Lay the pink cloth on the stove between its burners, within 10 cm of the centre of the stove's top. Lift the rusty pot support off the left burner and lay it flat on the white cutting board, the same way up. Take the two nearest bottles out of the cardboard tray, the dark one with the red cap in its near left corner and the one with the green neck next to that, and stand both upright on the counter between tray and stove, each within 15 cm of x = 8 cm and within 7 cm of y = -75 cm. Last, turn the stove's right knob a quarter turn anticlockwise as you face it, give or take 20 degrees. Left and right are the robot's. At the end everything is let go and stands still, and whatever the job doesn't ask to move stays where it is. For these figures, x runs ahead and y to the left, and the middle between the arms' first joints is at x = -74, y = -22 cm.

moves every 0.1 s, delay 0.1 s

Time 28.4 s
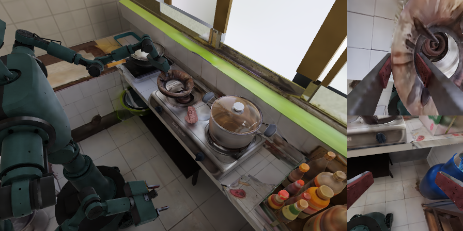C548 R491705317570562536544503410086e384688251 L487690509532593516567489427030e399647472

Le499503504
Le499502505
hold
hold
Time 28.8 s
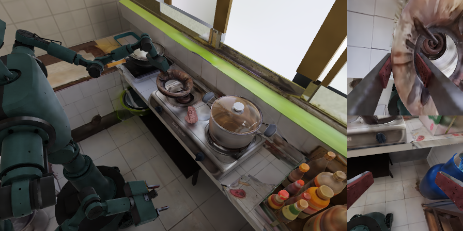C548 R491705317570562536544503410086e384688251 L487690508533593516567489427030e399648472

hold
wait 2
L490498501500497499490
L480496502500494499490
L465496504500490500490
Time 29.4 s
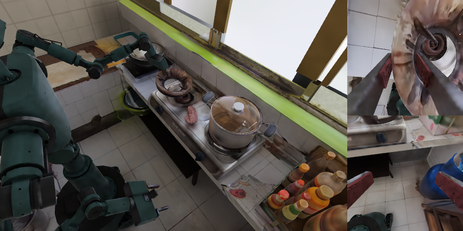C548 R491705317570562536544503410086e384688251 L483688510533593518571489431030e397652470

L455492505500487500490
L446492506500485500490
L441490506500483499490
L440490506500483499490
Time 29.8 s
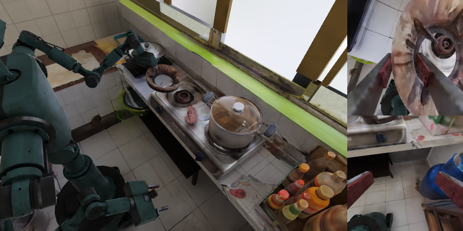C548 R491705317570562536544503410086e384688251 L464684512529592524583488446030e393662465

L441490506500483499490
L440490507500483499490
L440489507500483499490
L441490508500483499490
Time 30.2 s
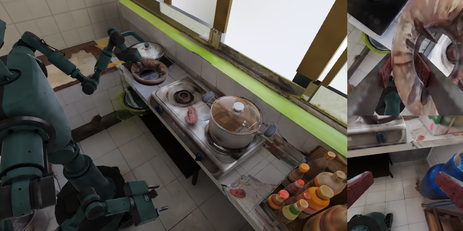C548 R491705317570562536544503410086e384688251 L434678515523592532595486472030e387670461

L441490510500483499490
L441492514500483499490
L442493517500482499490
L442494520500482500490
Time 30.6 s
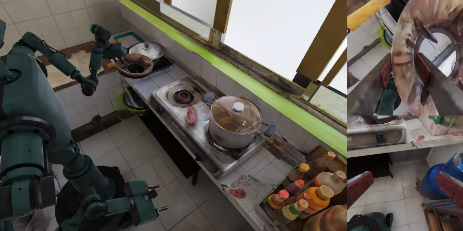C548 R491705317570562536544503410086e384688251 L411675520516592536599485495030e384673464

L442495523500483500490
L444498526500483499490
L445499529501483500490e494498520
L446500531501483500490e495496519
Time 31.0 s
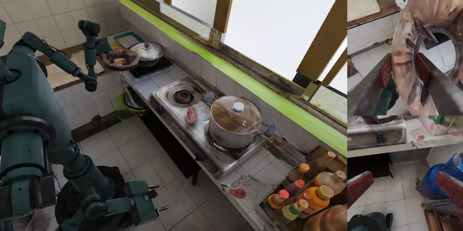C548 R491705317570562536544503410086e384688251 L386674531506592539597484521030e380675475

L446501531500482500490
L446501531500483500490
L447501531500483500490
L447501532500483500490e489493527
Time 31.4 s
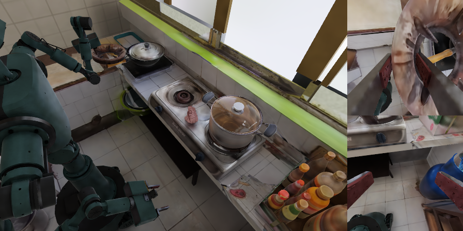C548 R491705317570562536544503410086e384688251 L363674544496592540588484546030e376674487

L446501532500483500490e489491527
L447501531500483500490
L446502531500483500490
L446508529501484500490
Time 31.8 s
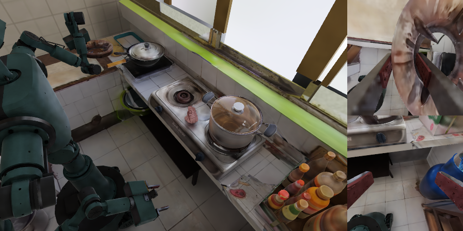C548 R491705317570562536544503410086e384688251 L339675558486592537573485567030e369672498

L446514527501485500490
L448523523501486500490
L450529520501487499490
L454537515501489499490
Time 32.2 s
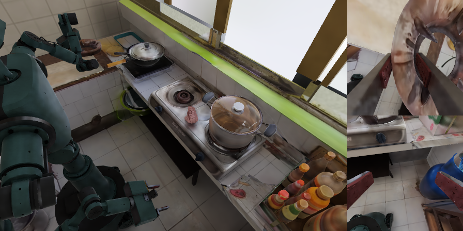C548 R491705317570562536544503410086e384688251 L317683569478592534556483581030e359673505

L457542512501491500490
L459545509501492500490
L460546508501492499490
L461546507501492499490
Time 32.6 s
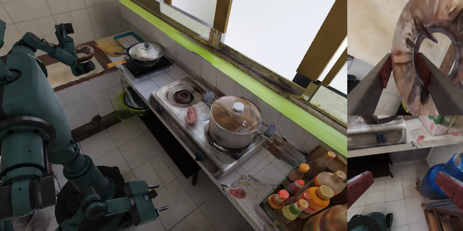C548 R491705317570562536544503410086e384688251 L296705575474591532542481589030e350680503

L462545507501492500490
L472541506501495500490
L481537503501497500490
L491530502
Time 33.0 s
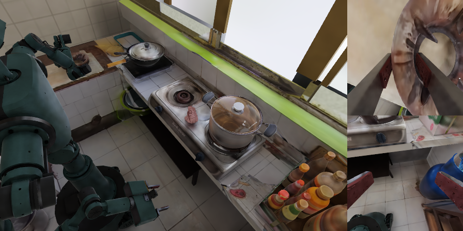C548 R491705317570562536544503410086e384688251 L284721577472591531535480592030e345684500

L498525500e492509490
L500517500e493507492
L499511500
L499505500
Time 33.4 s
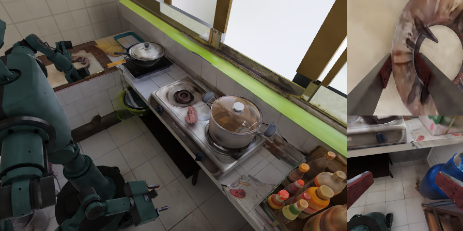C548 R491705317570562536544503410086e384688251 L283730578472590532533478592030e342687496

hold
hold
hold
L500501500499500500519
L500501500500500500519
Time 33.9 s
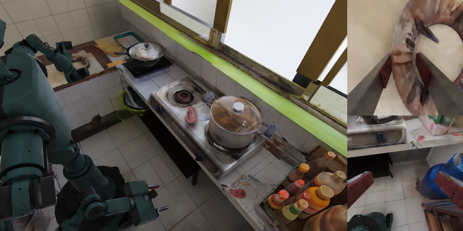C548 R491705317570562536544503410086e384688251 L283730578472590532533478592033e342687496

L501501499500500500513
hold
hold
hold
R509498499500501499464 L502492498
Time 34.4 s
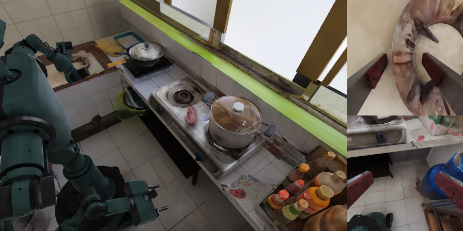C548 R491705317570562536544503410086e385688251 L283731578471590532533478592048e342687496

R518496498501501498464 L505483495
R531493498501502497479e539503483 L508473492
R541491496501503496494e550502480 L510467489
R551487494500502494500 L511466489
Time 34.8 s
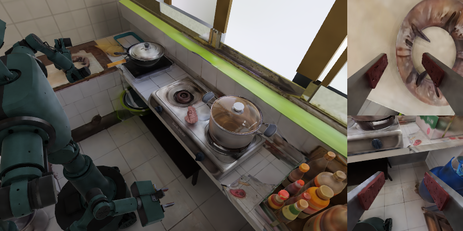C548 R503703316573559535541502409052e398690248 L285720574471590532533479592048e345685497

R555488495501503495500 L511467489
R557486495502504494500 L509474492
R557486495502503494500e547496496 L506482495
R556486495502503495500e547492495 L503491497
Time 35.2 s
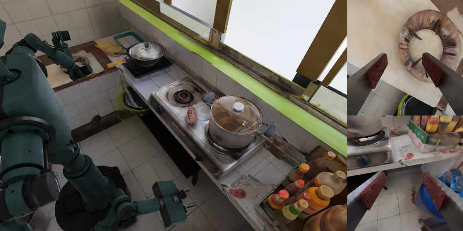C548 R527698314579552533537502407051e417691249 L289709571471591531533479592048e348683499

R557486494501504494500 L501498500
R557486495501504494500
R557486495501503494500
R557486495502503494500e538491509
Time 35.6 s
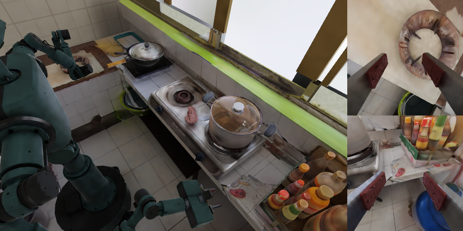C548 R552693312585544529532500405051e435689251 L290708570471591531533479592048e348683500

R557486495502504495500e537490511
R556486495501504495500
R556486495502504494500
R549487495502503495500
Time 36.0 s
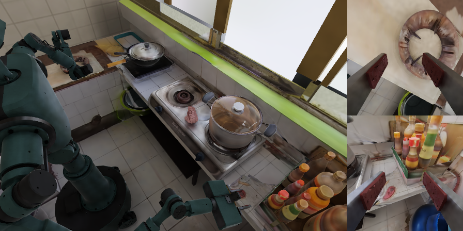C548 R574688309589537525527500404051e448686256 L290708571471590532533479592048e348683500

R540490497501502496500
R530492497501502497500
R520495499
R509498500e507495500
